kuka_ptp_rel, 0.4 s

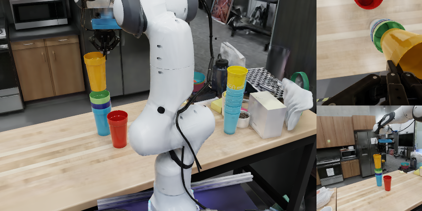R joints 9 3 -1 -103 5 108 6, 577 100 376, -1 8 -100, 0 100 8, 3. Camera -673 245 867, 82 -25 -51, -29 -96 -1

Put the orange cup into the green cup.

PTP_REL {A1 0.02, A2 0.67, A3 -0.04, A4 -3.66, A5 0.20, A6 4.27, A7 -0.46}
GRIP(0.1)
